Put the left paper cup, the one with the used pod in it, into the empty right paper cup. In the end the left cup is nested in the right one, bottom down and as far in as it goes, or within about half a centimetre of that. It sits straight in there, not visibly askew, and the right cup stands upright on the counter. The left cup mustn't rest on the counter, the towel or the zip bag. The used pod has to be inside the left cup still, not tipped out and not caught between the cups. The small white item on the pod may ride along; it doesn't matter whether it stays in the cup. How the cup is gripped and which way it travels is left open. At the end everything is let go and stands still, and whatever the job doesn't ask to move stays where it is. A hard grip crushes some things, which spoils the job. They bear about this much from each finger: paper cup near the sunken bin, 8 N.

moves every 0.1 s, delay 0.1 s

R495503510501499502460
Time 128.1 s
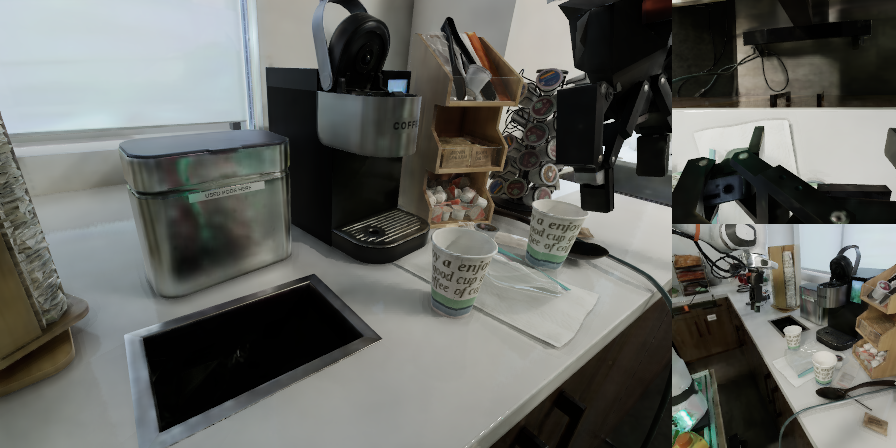C526 R565528320528596491416520449088e637435253

R490507519501499504460
R481512536502498507460
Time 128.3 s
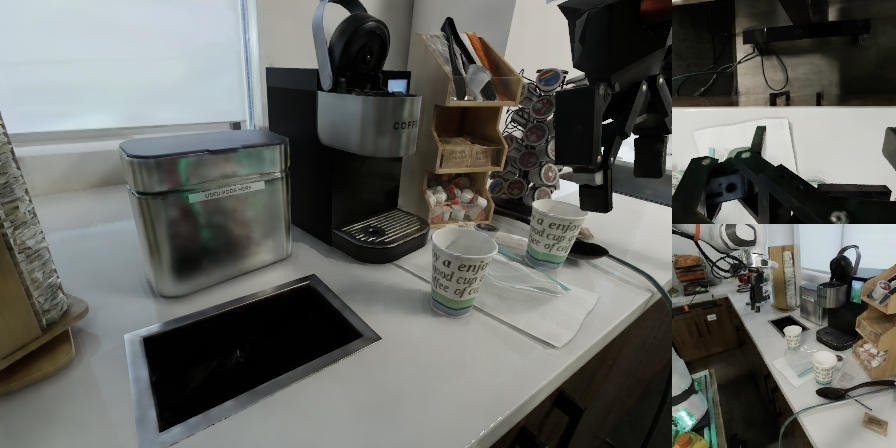C526 R564528321527596491416519449081e637435253

R476517550502497509470
R471520563502496511479
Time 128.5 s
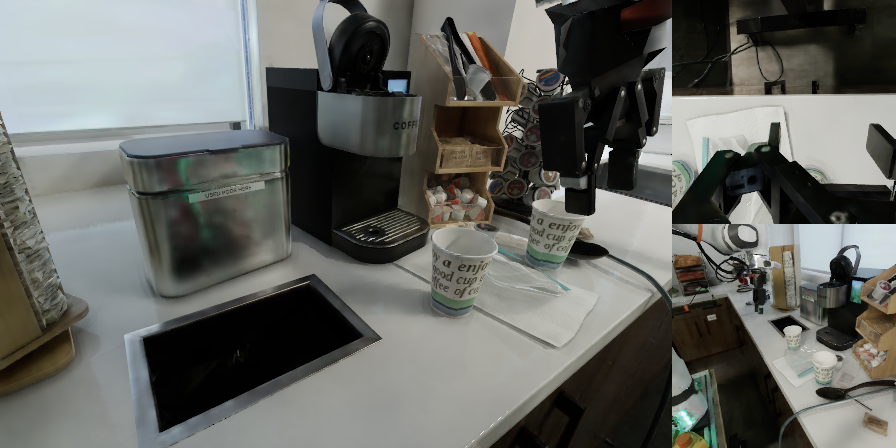C526 R561530325523597493416516449062e635435255

R467522571503495512489
R467525571503495512500
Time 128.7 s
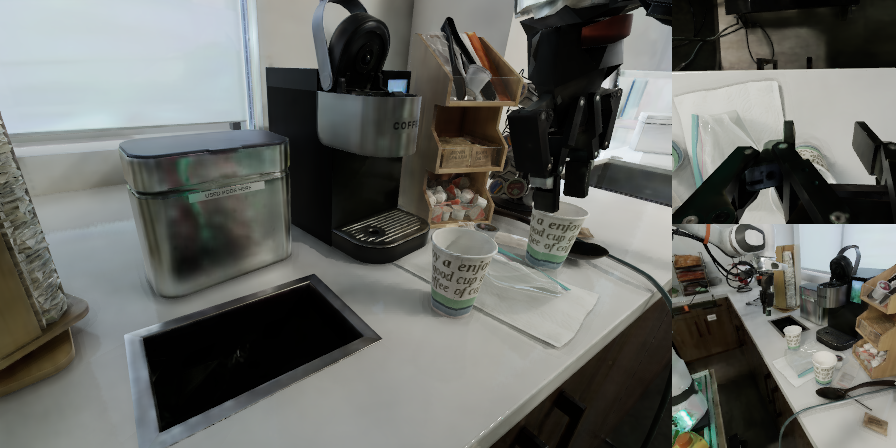C526 R557533333517598495415512448047e633434260

R467528568503495511500
R473531554503495509500
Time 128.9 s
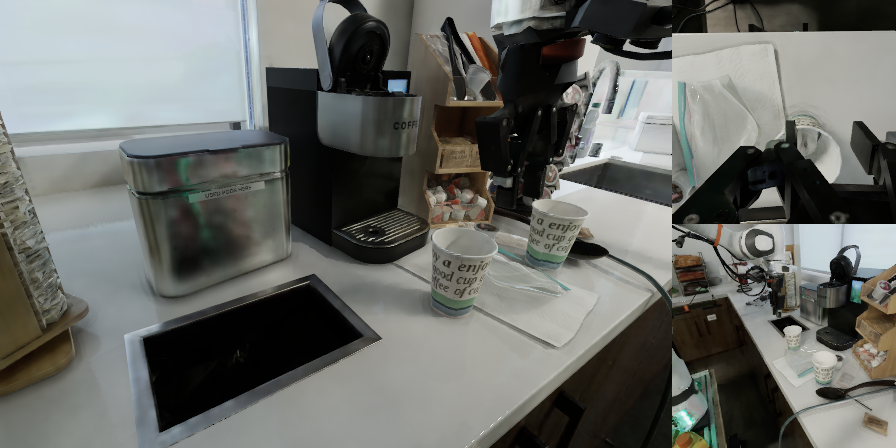C526 R552537343510599497416507447046e629434266

R478532542502495508500
R486527527502496506500
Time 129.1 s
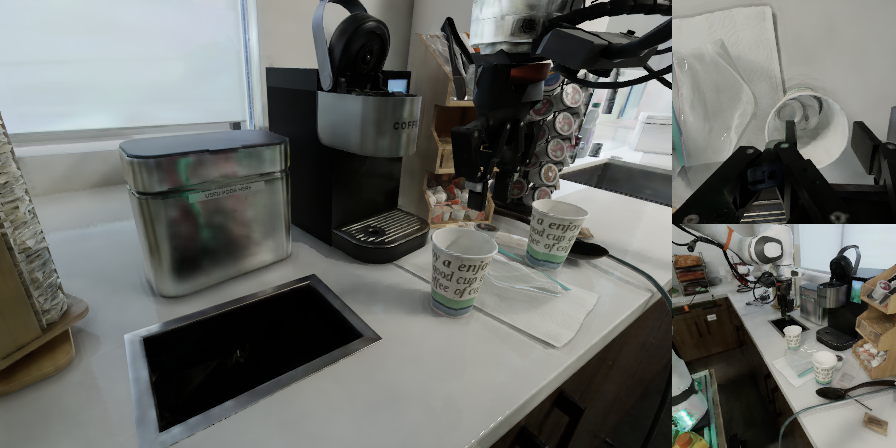C526 R548542351505600499416503445046e625435272

R492520516501497505500
R496510509501498503500
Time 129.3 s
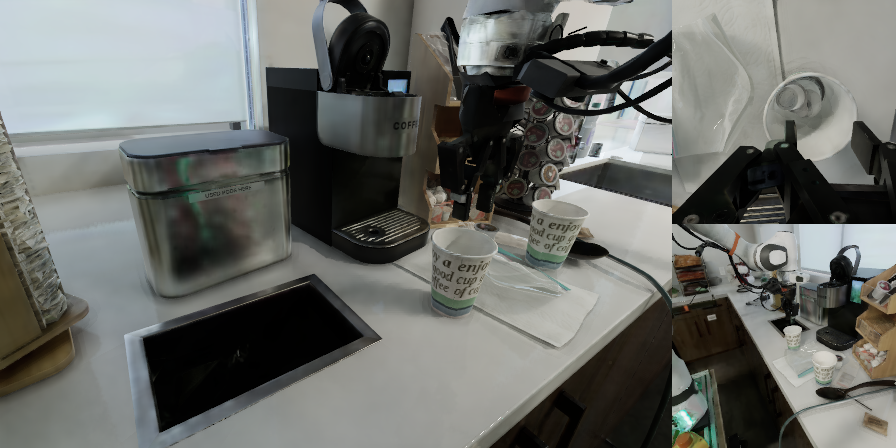C526 R546547355502600500417502444046e623436276

R498503504
R500500502
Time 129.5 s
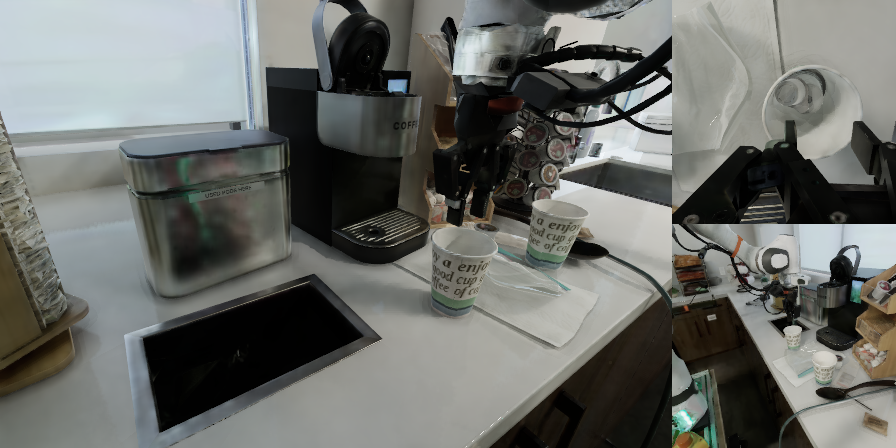C526 R545548356501600500417501444046e622436277

R501499501
R501499501
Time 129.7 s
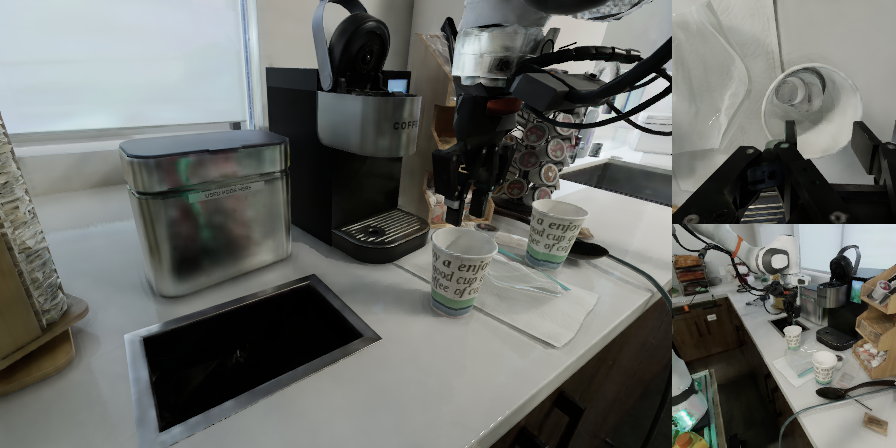C526 R545549356501600500418501443046e622436277

hold
hold
hold
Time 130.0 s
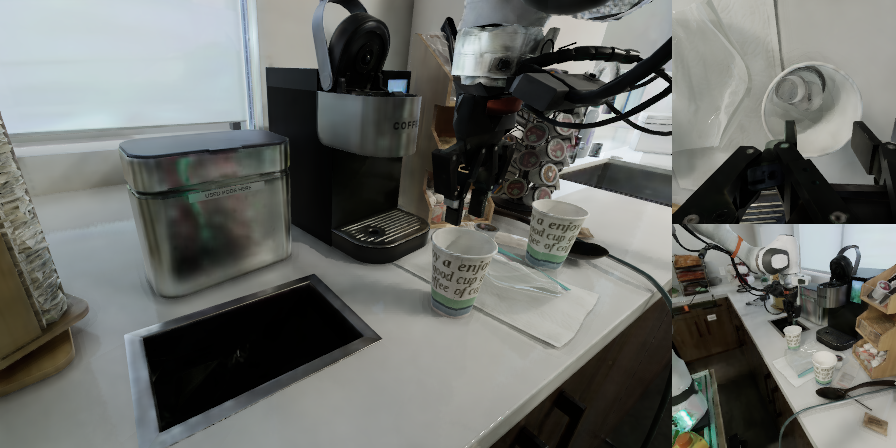C526 R545548356501600500418501443046e622436277

hold
hold
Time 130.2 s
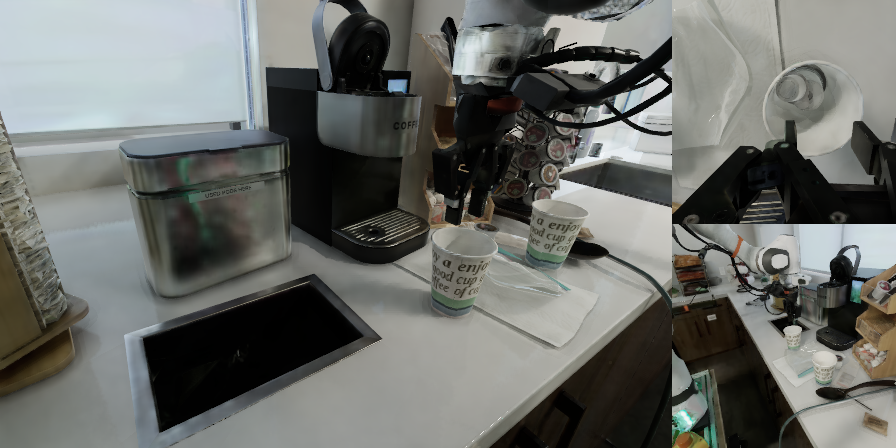C526 R545548357501600500418501443046e622436277

hold
hold
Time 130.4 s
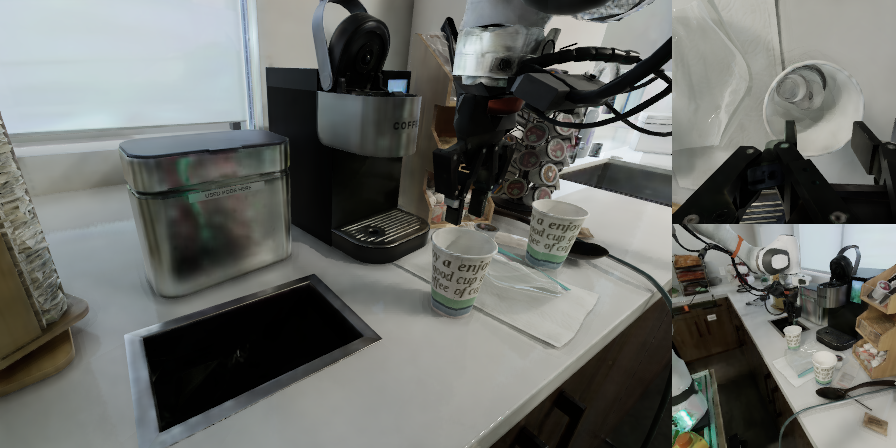C526 R545549357500600500418500443046e622436277

hold
hold
hold
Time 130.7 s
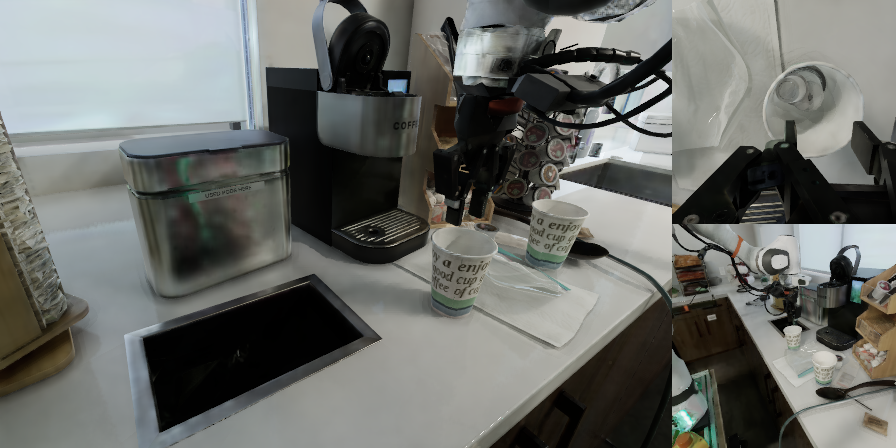C526 R545549356500600500418500443046e622436277

hold
hold
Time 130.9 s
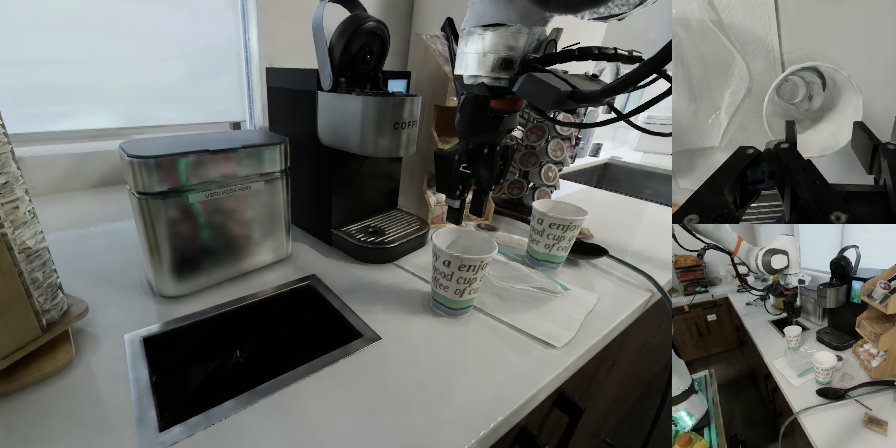C526 R546548356500600500418500443046e622436277

hold
hold
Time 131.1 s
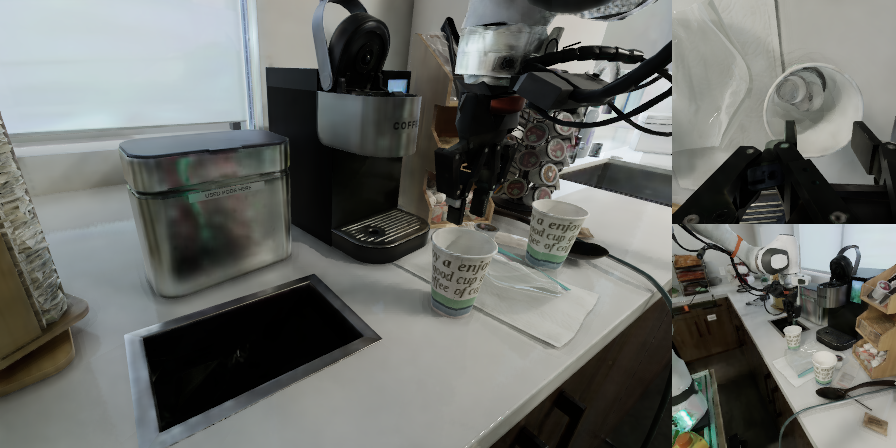C526 R546548356500600500418500443046e623436277

hold
R501508500
R502515501
R502522501
R501526502
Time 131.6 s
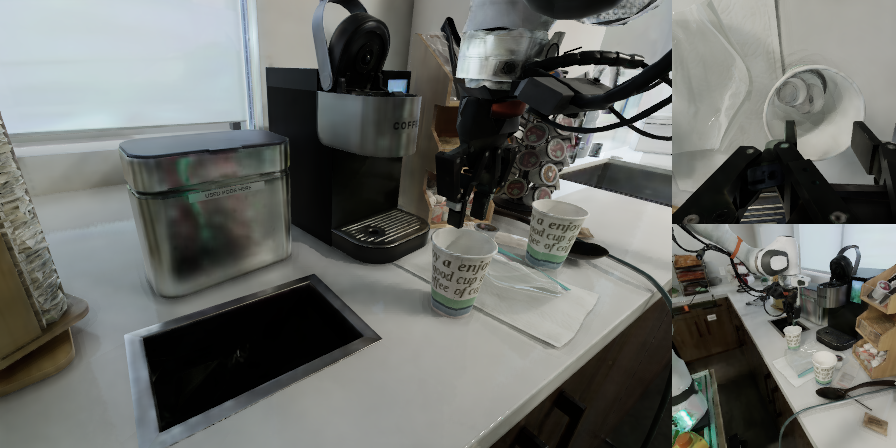C526 R546550356500600501418500443046e623436277

R500522502
R499521503
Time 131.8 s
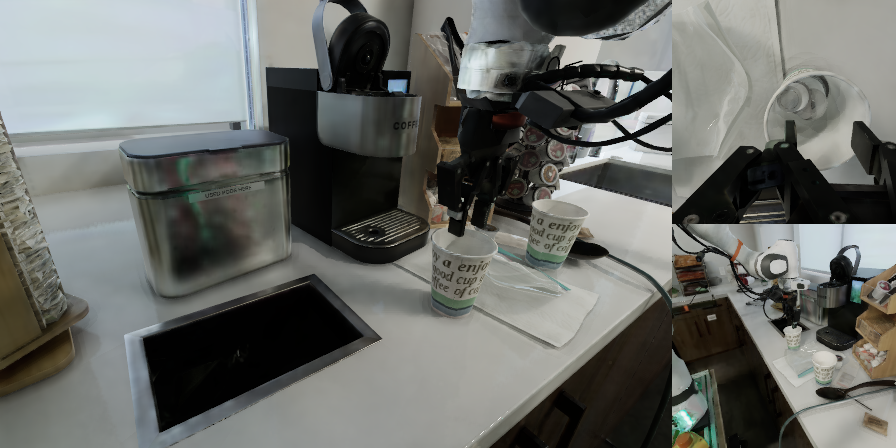C526 R547553355500600501418500443046e622436277

R498519504
R498516504
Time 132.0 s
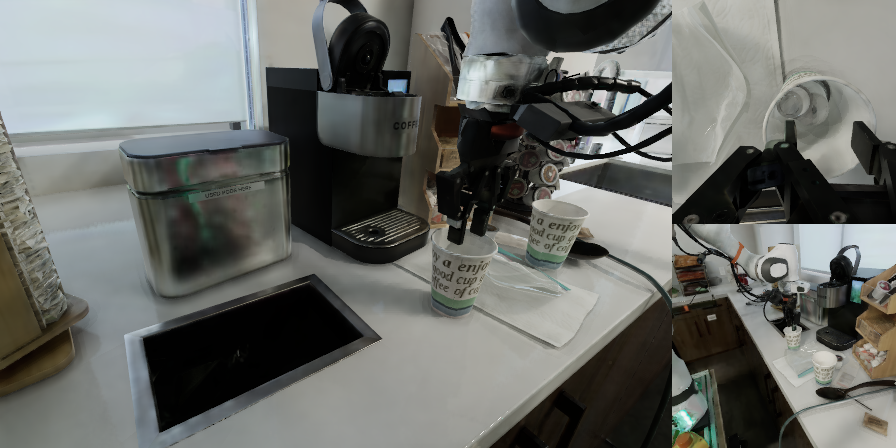C526 R547555355499600500418500443046e622437278

R498515504
R499514505
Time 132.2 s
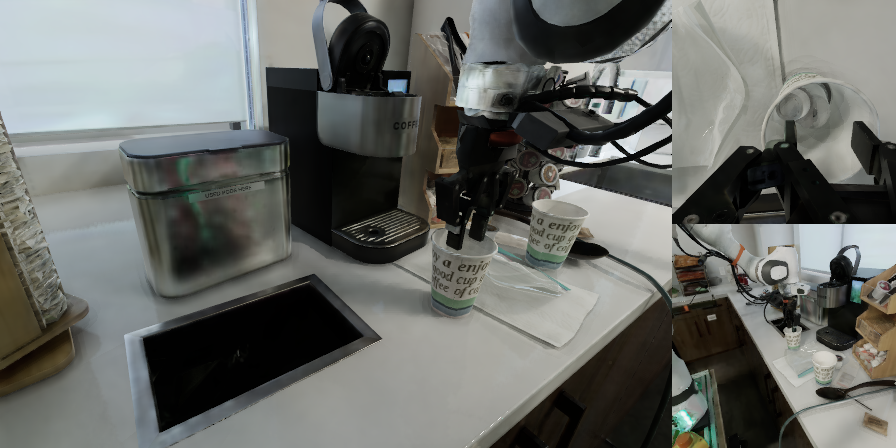C526 R547557355499600500418500443046e621437279

R499513505
R499510505500500499509
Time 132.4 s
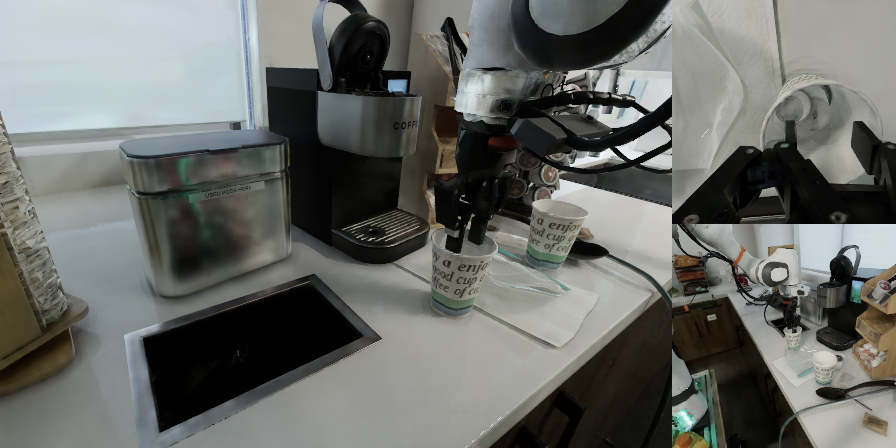C526 R547559355499600500418499443046e621437280

R499508504500500499509
R499506504500500499507
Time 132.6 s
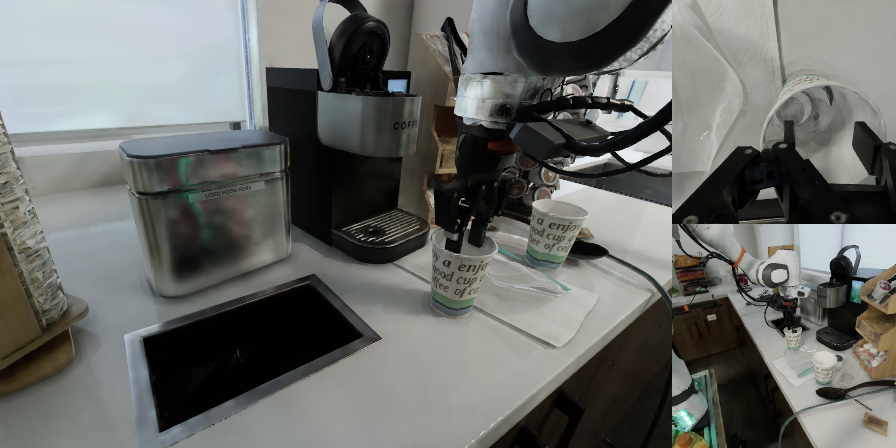C526 R547560355499600500418499443051e620437280

R498505504
R498504504
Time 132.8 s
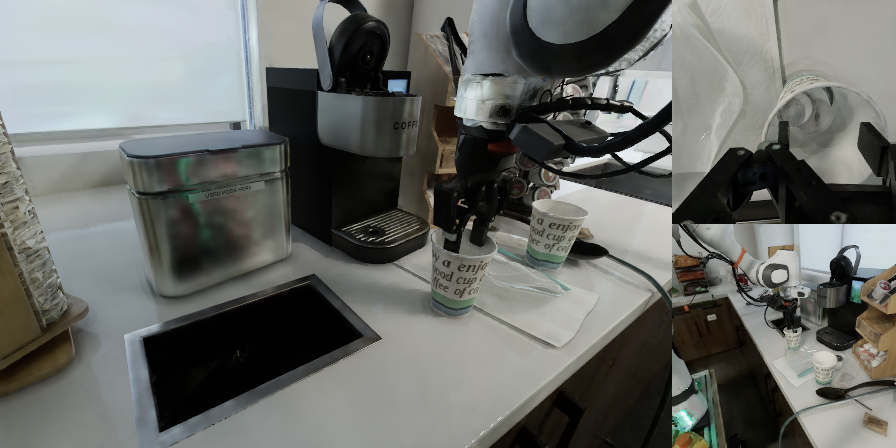C526 R547560355499600500418499443055e620437280

R498504504
R498504504
R498503504
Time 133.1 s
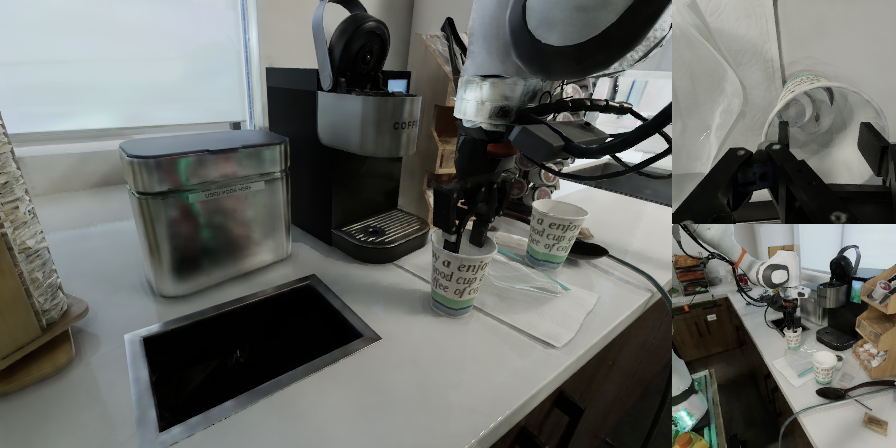C526 R547560355499600500418499443055e620437281

R499502504
R499501504
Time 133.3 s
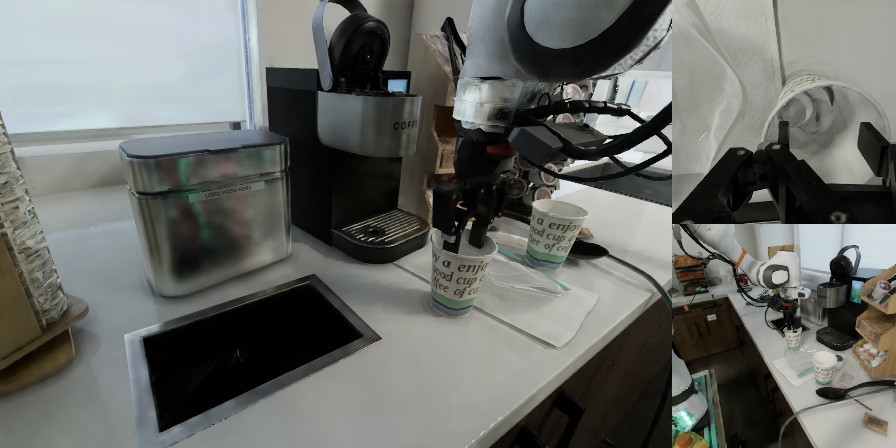C526 R546561356499600500418499443055e620438281

R499503503
R500504502
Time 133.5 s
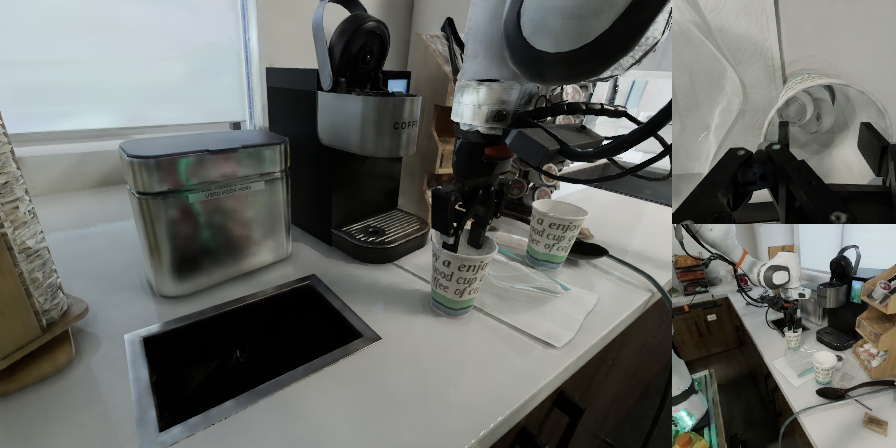C526 R546561356500600500418500443055e619438282

R500505501
R500506500
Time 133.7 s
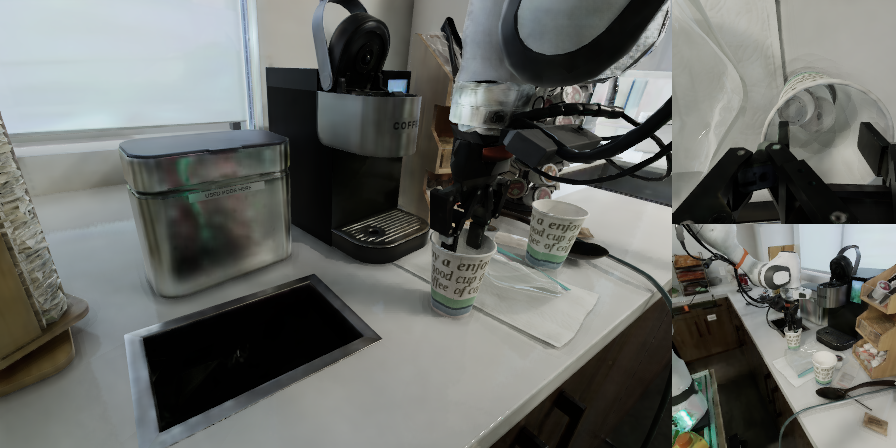C526 R546562356500600500418500443055e619438282

R501506500
R501505499
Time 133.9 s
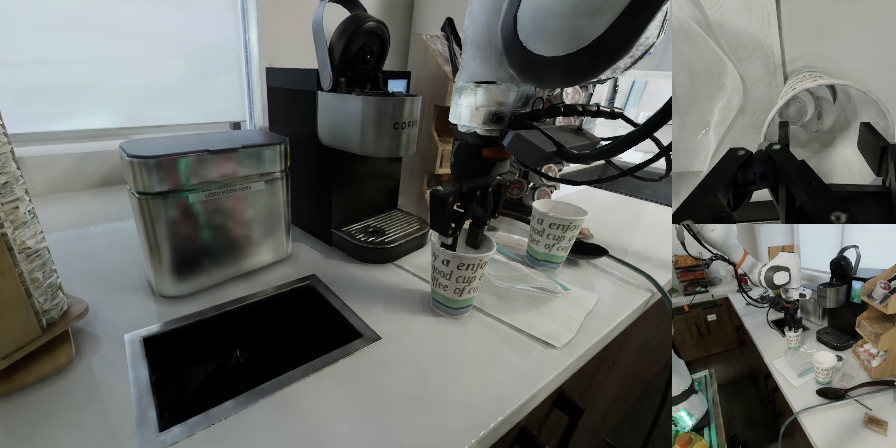C526 R546562357500600500418500442055e619438282

R501505499
R501505499
R501505499
R501505499
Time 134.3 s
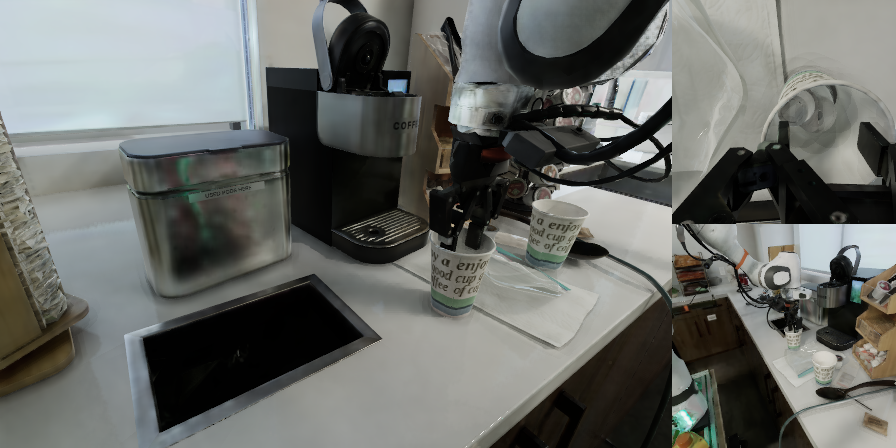C526 R546562357500600500418500443055e619438282

R501504499
R501504498
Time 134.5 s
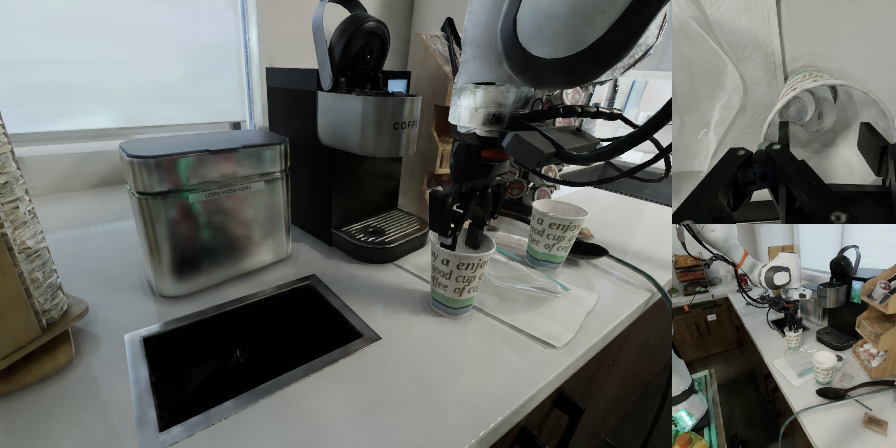C526 R546562357500600500418500443055e619438282

R501504498
R501504498
R501495498
R501486498
R501471498
R501456498
R503446497
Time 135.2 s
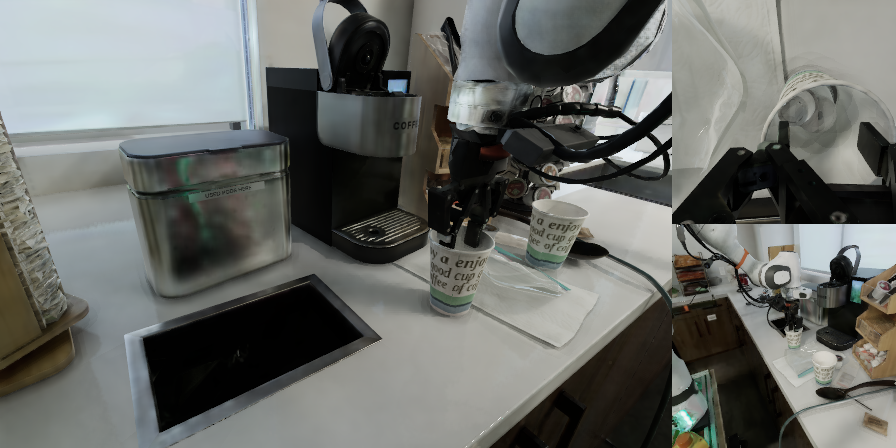C526 R545560357500600500418500443055e619438282

R504441495
R504454493
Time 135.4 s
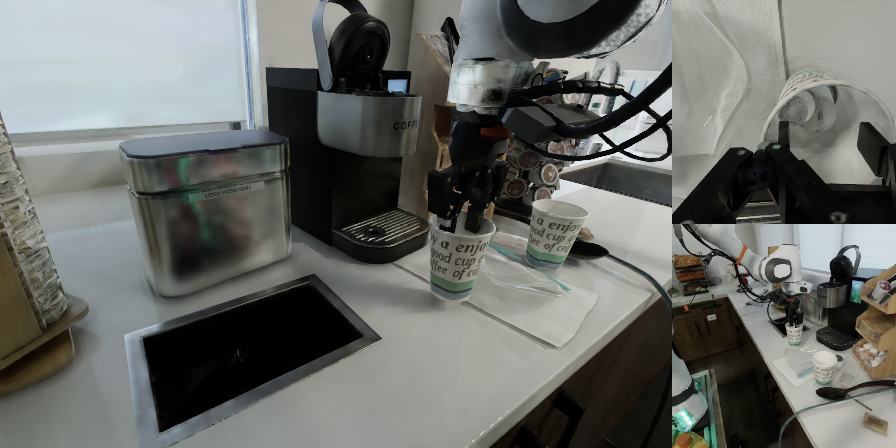C526 R545554358500600501418501443055e620437280

R504469491
R504482491
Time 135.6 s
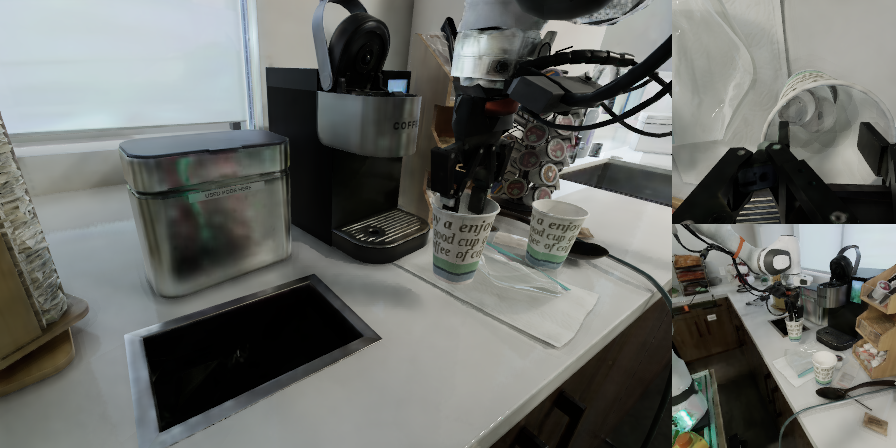C526 R545548359500600502418501443055e622437278

R504489490
R503491491
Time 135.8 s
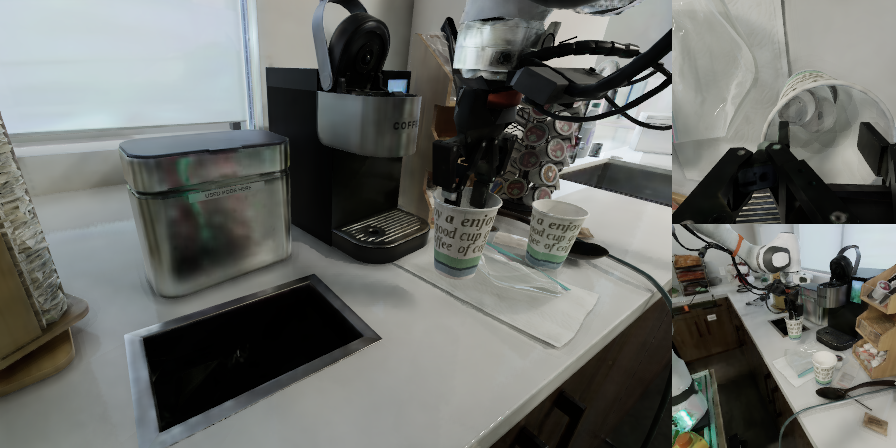C526 R545547359500600502418501443055e622436277

R503491491
R502491492
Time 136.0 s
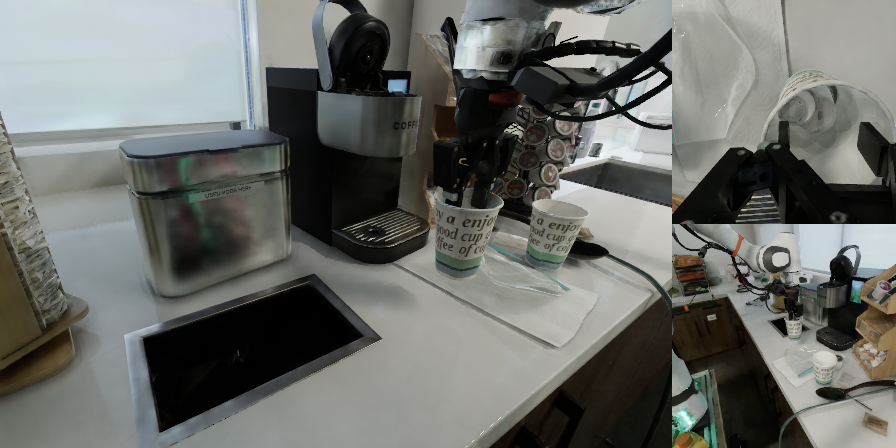C526 R546547358501600501418501443055e622436277

R501492494
R500494496
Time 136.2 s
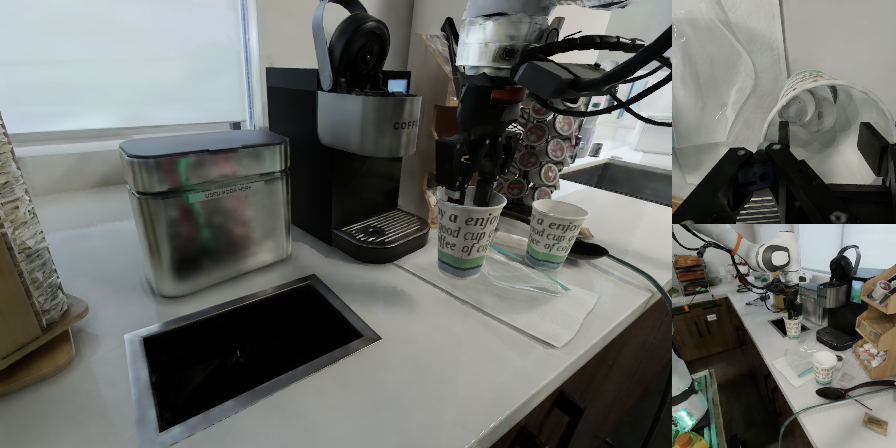C526 R546546357501600501417501444055e623436276

R500498497
hold
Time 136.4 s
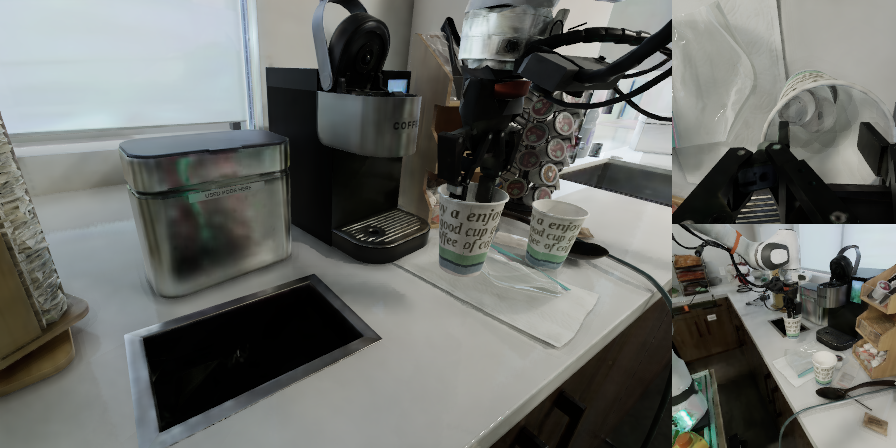C526 R546544357500600500417500444055e624436275

R500503499
R500503499
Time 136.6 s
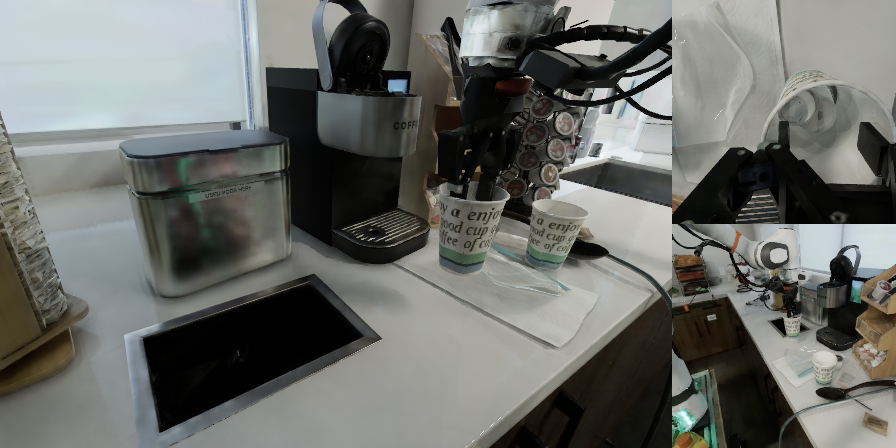C526 R546544357500600500418500443055e624436275

R500503499
R500502500
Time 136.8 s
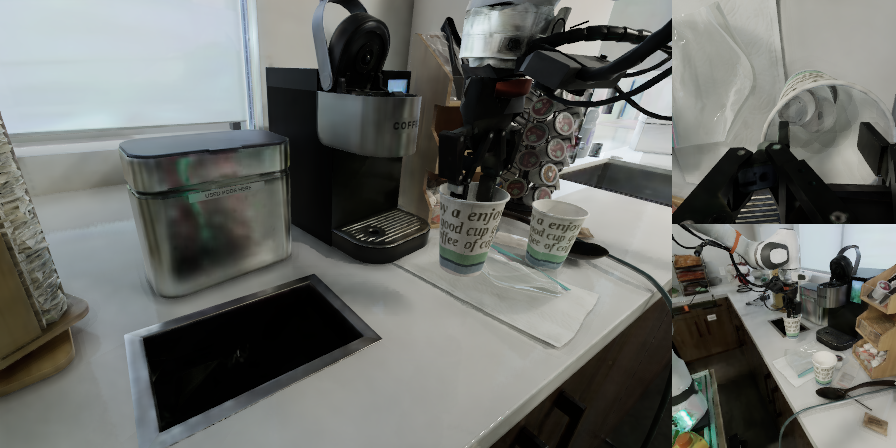C526 R546544356500600500418500443055e624436275

hold
hold
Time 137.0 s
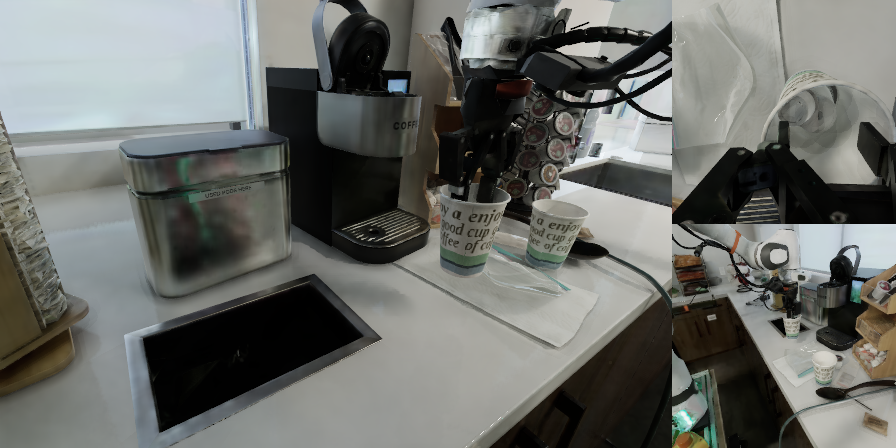C526 R547544356500600500418500443055e624436275

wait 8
R506492505
R514483510
R529469519
R542456526
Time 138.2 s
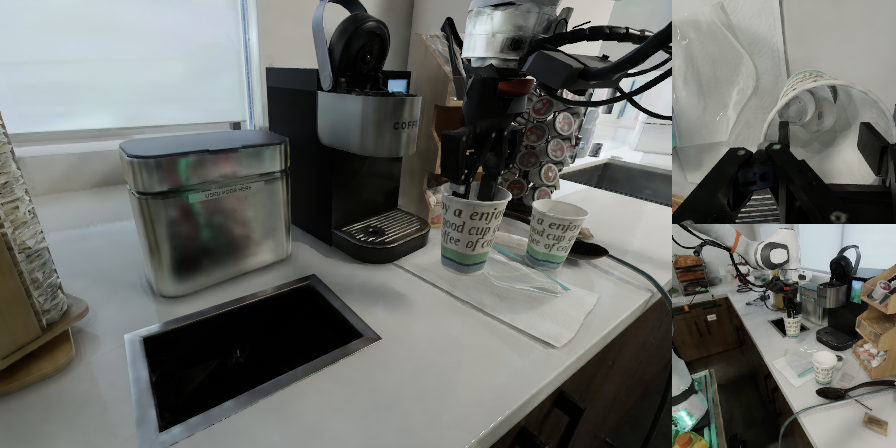C526 R548543358500600500418500443055e624436275

R556451532
R564451536
